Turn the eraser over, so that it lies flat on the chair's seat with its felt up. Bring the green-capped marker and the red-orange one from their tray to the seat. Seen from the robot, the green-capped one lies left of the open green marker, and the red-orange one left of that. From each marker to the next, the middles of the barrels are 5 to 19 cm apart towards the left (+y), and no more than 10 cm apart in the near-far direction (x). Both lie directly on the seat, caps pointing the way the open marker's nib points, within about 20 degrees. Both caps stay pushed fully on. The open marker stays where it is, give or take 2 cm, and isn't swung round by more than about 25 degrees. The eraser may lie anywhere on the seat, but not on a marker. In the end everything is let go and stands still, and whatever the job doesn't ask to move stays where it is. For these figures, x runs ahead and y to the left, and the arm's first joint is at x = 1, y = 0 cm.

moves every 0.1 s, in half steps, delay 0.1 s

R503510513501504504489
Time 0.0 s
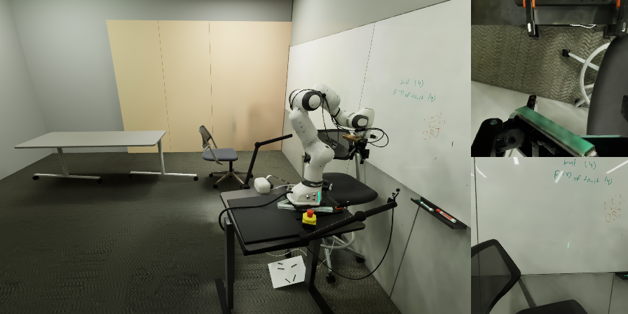C521 R698654615493599493471505596084e595547588

R506522529501510507489
R514544556503520513493
R520562583504528520500
R529586615505538527500
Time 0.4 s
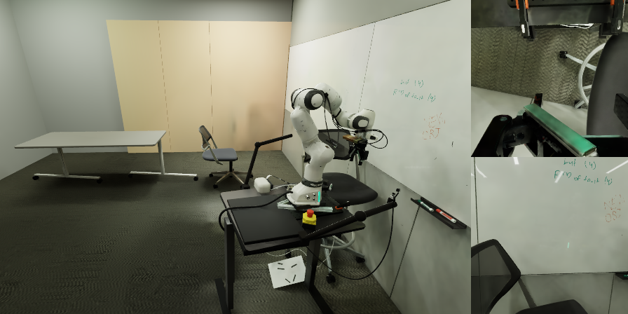C521 R699657618490599494476503597073e601545589

R535604635504546536500
R541618651505550540500
R545626658506554545500
R547632662506554545500
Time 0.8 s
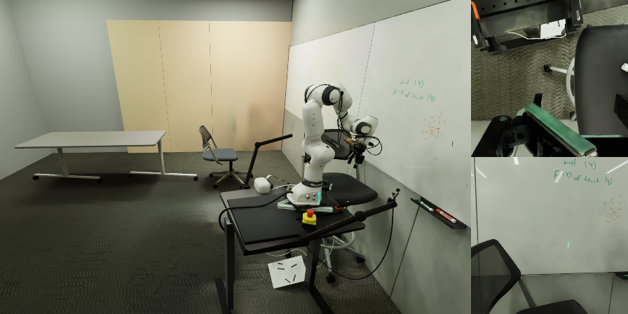C521 R702669636475597502497497600074e625542597

R547632662506556545500
R546632660505554543500
R545630661505554543500
R539628658505552540500
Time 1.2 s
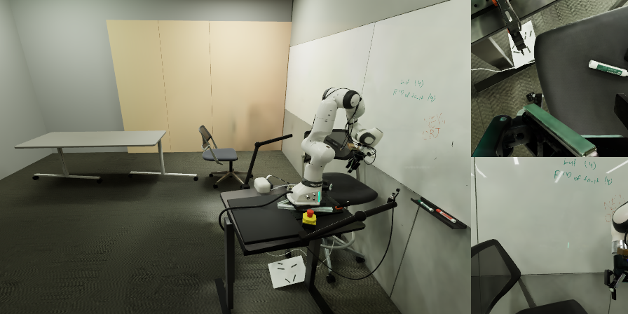C521 R708687658458590515525496597074e656548607

R535628656505552540500
R523630648504548536500
R512630642504544533500
R500620623502534527500
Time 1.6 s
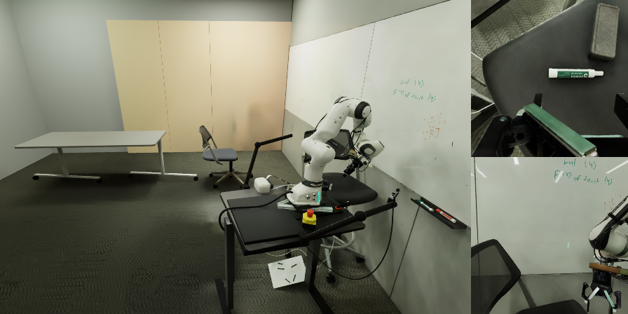C521 R711705679448580530548499588074e677564616

R488610607501528523500
R487586581500522516500
R489564562499516511500
R495536538499512508500
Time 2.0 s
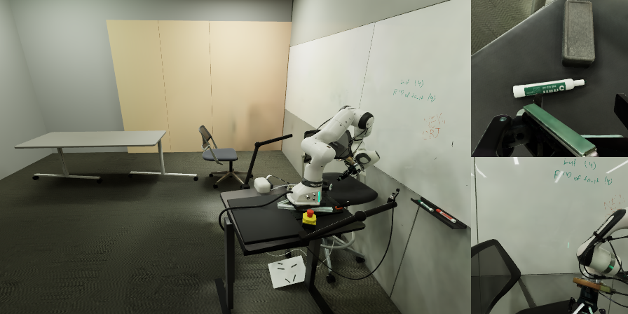C521 R710721693444574537558503581074e688578622

R499516524500508506500
R502504514498506504500
R498500510497506503500
R495498507498506504500
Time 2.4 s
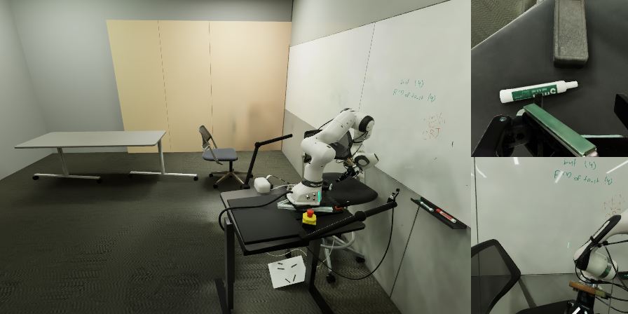C521 R710724696444573539560503580074e690582624

R491500505
R493500504
R493502501
R494502500
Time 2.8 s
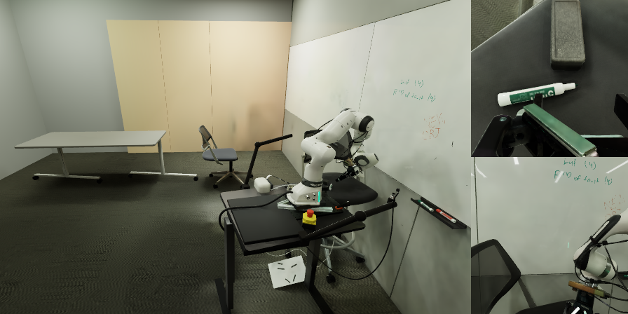C521 R710724697444573540562505578074e690582624

R496500498
hold
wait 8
R485500507
R475500516
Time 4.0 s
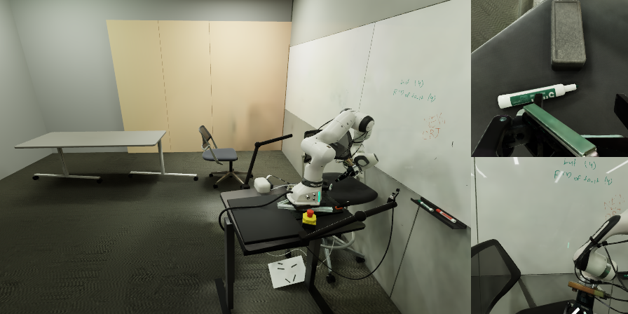C521 R709724697444573540562505578074e690583624

R453502534
R438504547500502497500
R430508554
R426510555498504494500
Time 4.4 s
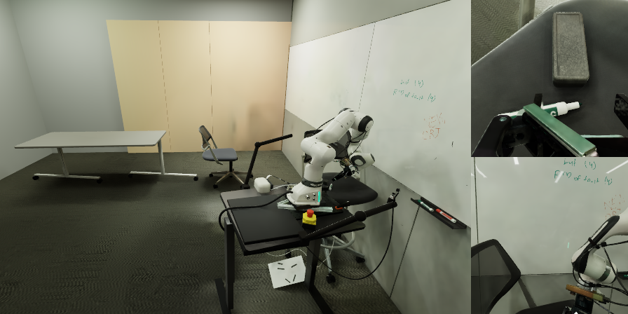C521 R703725702443571541562506578074e689583626

R435520547498502494500
R445530541
R463542531
R474554525
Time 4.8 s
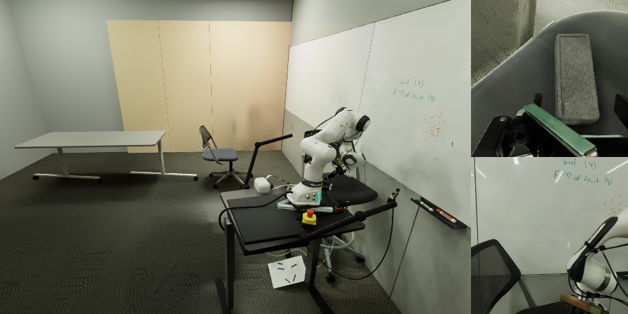C521 R692727710444572540562505578074e687583630

R486558520
R493556519
R501540520
R510526521
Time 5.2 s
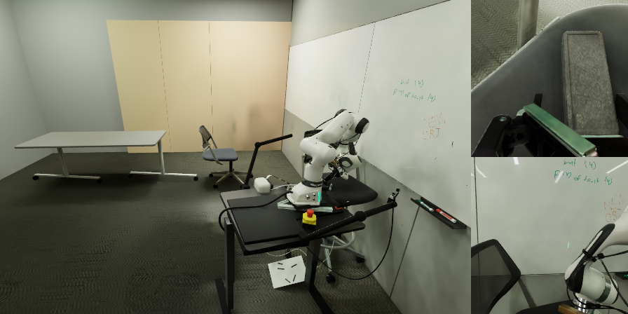C521 R687734710444573539563507577074e688587633

R512514521505502496500
R514508520505502496500
R511506517505500496500
R510506515
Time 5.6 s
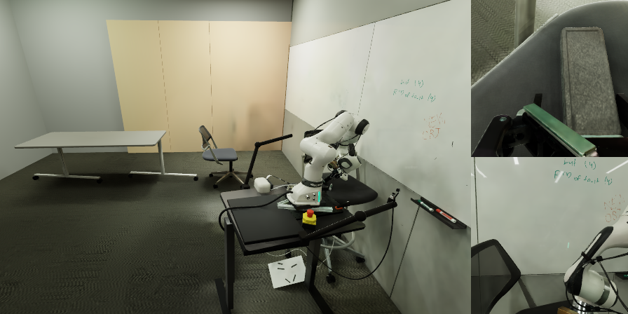C521 R687735711444573540564507577074e688588634

R509508514
R505506509
R504506505
hold
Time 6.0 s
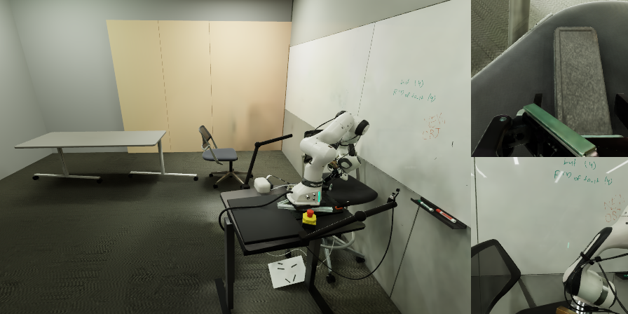C521 R688736713445573540563505577074e689589634

hold
hold
hold
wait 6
R499496498500500500460
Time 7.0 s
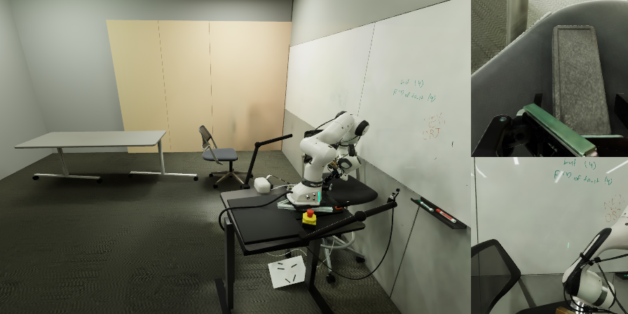C521 R689737713445573541563505577074e689590634

R499496498500500500460
R499496498500500500460
R499496498500500500460
R499478498500500500460
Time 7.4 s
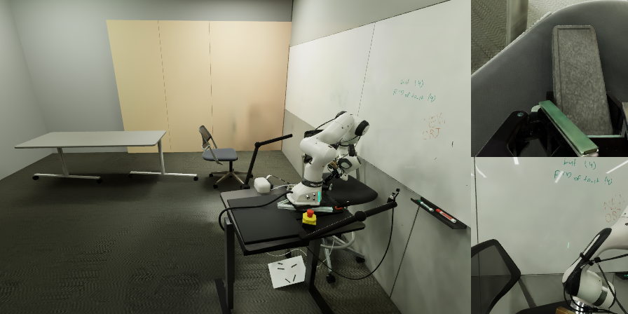C521 R689737713445573541563505577051e689590634

R499460498500500500460
R505428493503494495460
R508404488508486488460
R518406477519468476490
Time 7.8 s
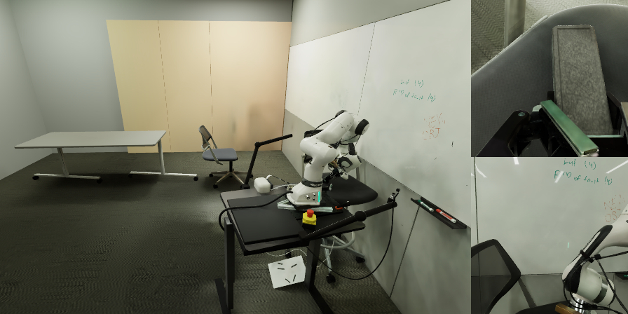C521 R690733714447574541563502578050e688587633

R526418465526454465490
R531436456531444456490
R534450450532440452490
R538460452534438450490
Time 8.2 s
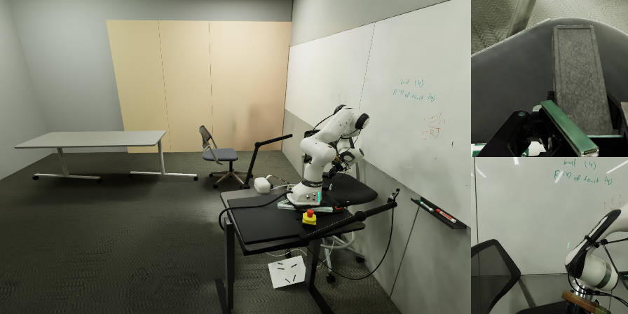C521 R696721713452577542544480587050e684578629

R539462454533436449490
R540462458534436448490
R542462460536436446490
R541462462534436445490
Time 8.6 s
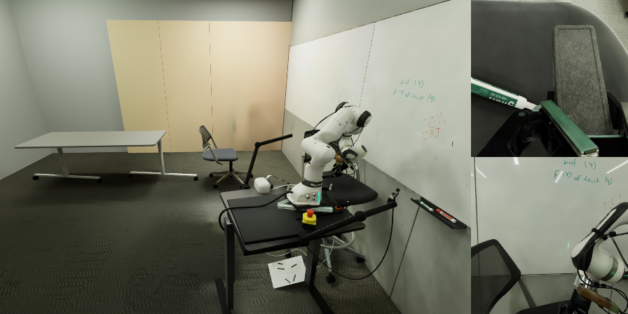C521 R703716708460580544509456589050e684573623

R543464461534436445490
R543464461534436445490
R541464462533436446490
R543468464534436445490
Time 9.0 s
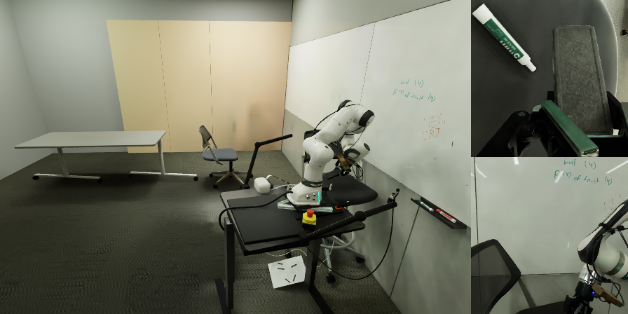C521 R710712705468581548469443576050e684570615

R544470465534436445490
R541476468536436446490
R541484471536438446490
R542494475536438446490
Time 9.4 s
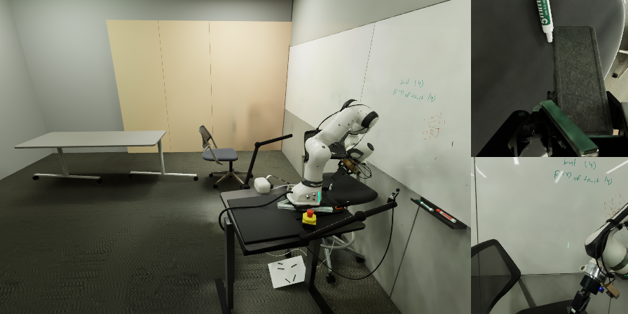C521 R717707700474580554433444550050e686569606

R541502481537438445490
R540510485539438446490
R541514489541438447490
R542514491541438447490
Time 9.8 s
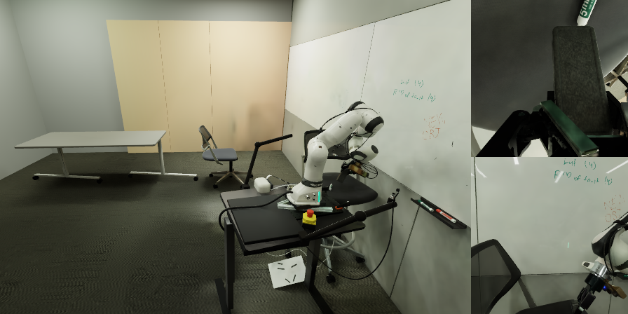C521 R722707695477576561410460516050e690573595

R546514493541438447490
R550512497541442450490
R551508501541444452490
R544514505535454460490
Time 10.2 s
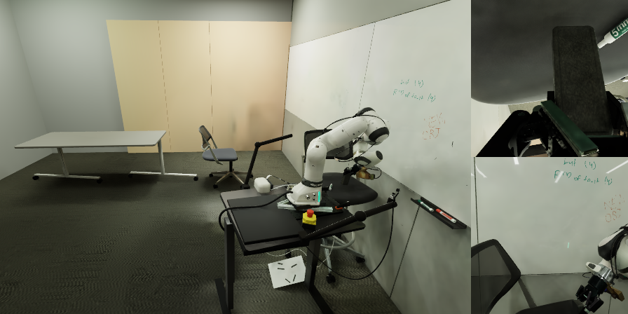C521 R727710692476571566403485481050e695582584

R536518506529464470490
R525522508519478482490
R519524510514486491490
R513516510509492495490
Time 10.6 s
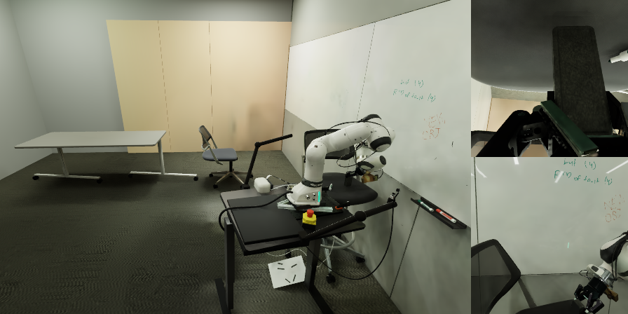C521 R730713691475566571406502465050e698591577

R514510507505494496490
R514504501503494497490
R516502500
R514502498
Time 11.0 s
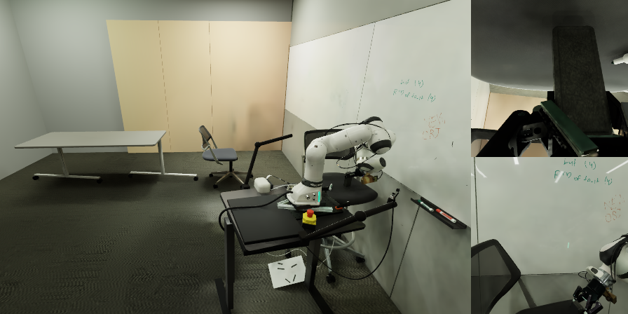C521 R730714693474565572407503464050e699594576

R512502498
R509502498
R506504498
R503504497
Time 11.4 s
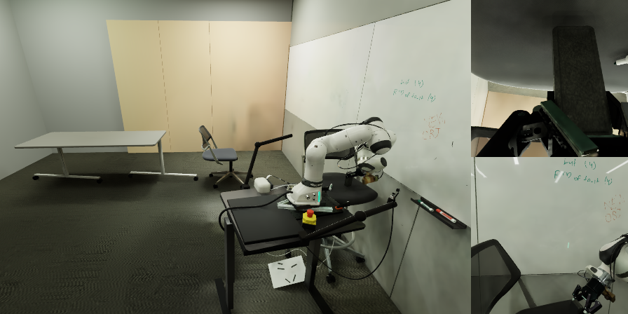C521 R732714693474564572408505462050e699594576

R500504497
hold
hold
hold
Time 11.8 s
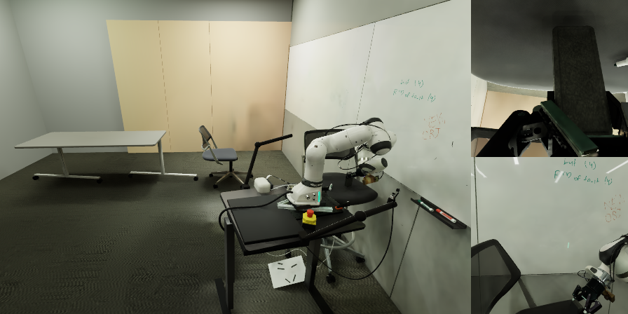C521 R732715693473564572408505462050e700595576

hold
R499506498
R499514498
R500518500
R498518501
R501516504
R502514506
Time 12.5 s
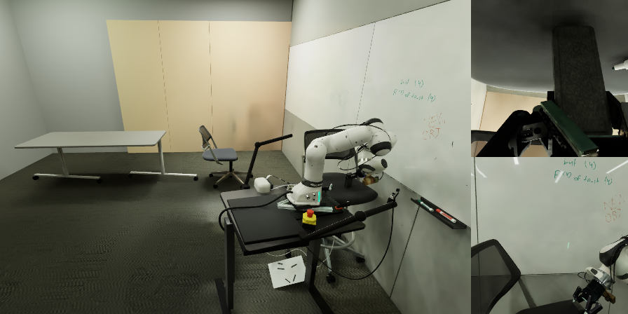C521 R732717692473564572408504462050e700596576

R504512505
R504510505
R504508505499500498535
R502504506497500497535
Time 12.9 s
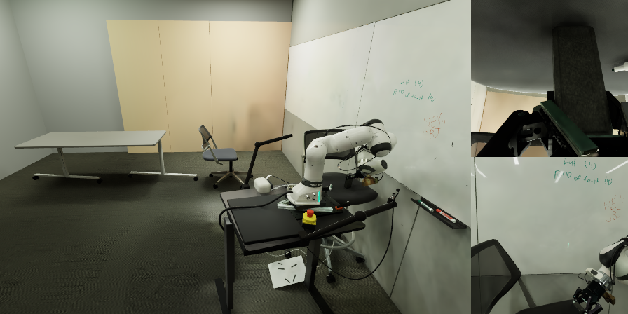C521 R732718692473564572408503462050e700597576

R502504506497500497535
R502502506497500497527
R508490494497500497518
R513476478499502498509
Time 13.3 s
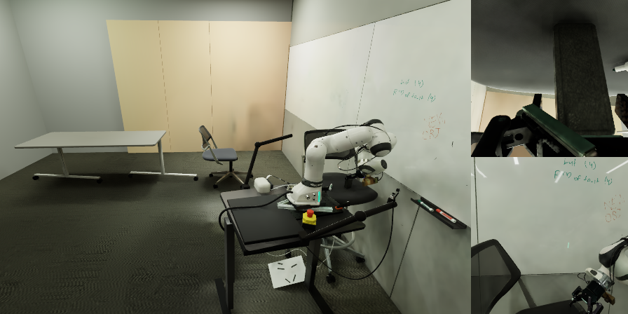C521 R732718692473564572408504462079e700597576

R521452456
R524428438496500498500
R514418449475500489500
R499418464453502482500
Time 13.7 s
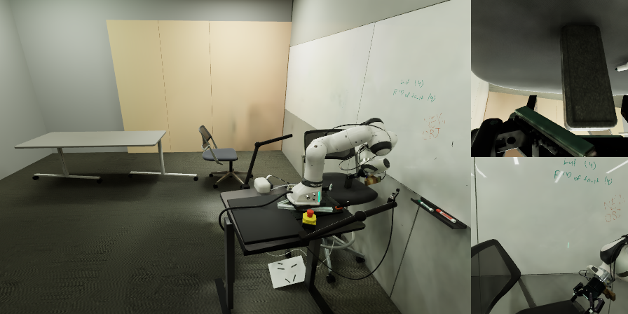C521 R736714689475565572407505462084e699593576

R477428491430502476500
R465438508415504467500
R472450513405506459500
R482452510411508457500
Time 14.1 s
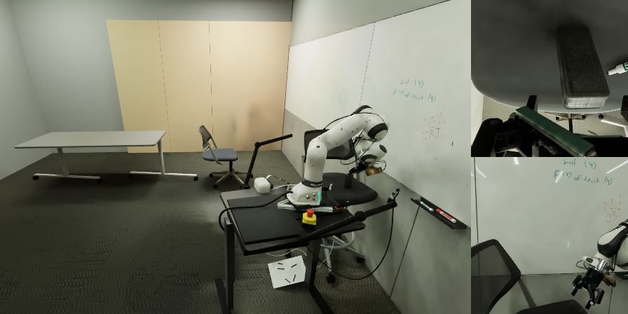C521 R735707689480584550408502460084e691576591

R494452500435510463500
R495464494438510466500
R493484485432512469500
R492506488422512469500
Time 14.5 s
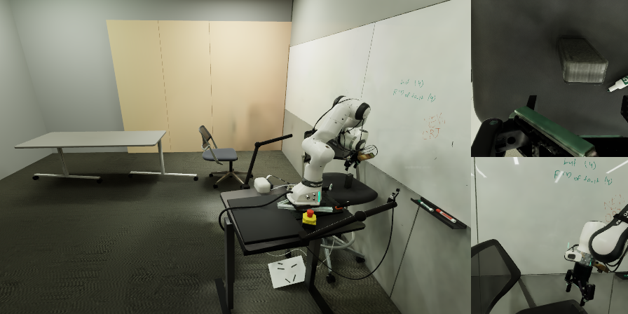C521 R733701694499599515409505459084e674562618

R488514508420512468500
R488524520419510466500
R494540526421510465500
R499552524429510468500
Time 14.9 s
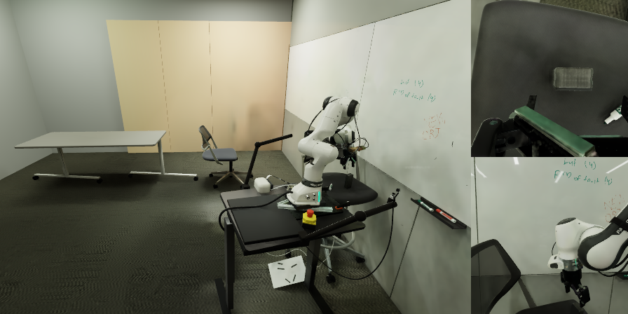C521 R730699694516595474408504460084e666564634

R504558523434508472500
R509556516449508480500
R509550511460506484500
R511540504477506491500
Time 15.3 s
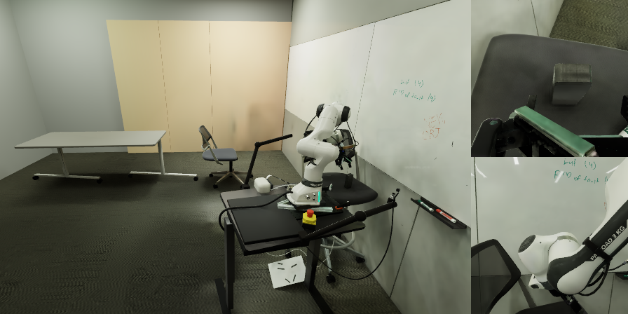C521 R729702698528579446408505461084e663576651

R507532496486504496500
R504524492492504499500
R498520488496504501500
R494520490
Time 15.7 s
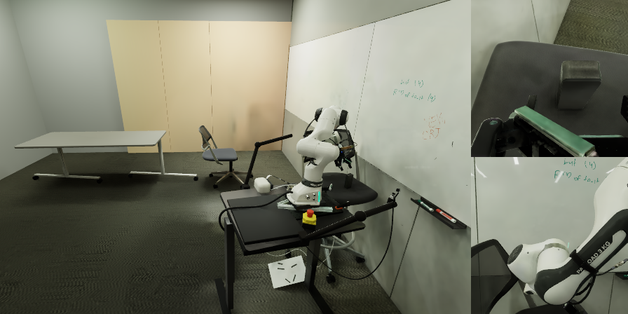C521 R731704700530575440408506461084e663583656

R490524488
R491524489
R491518492
R495510497
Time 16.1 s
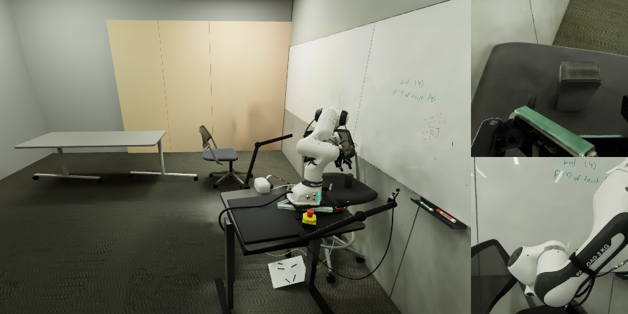C521 R730706698529574439408505462084e663584656

hold
hold
hold
hold
